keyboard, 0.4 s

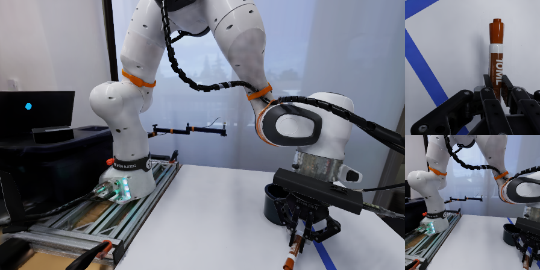R 226 353 301, -16 97 -18, -75 0 66, 17. Camera 414, 0 28 96, 100 0 0

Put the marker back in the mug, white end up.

> r1 x17
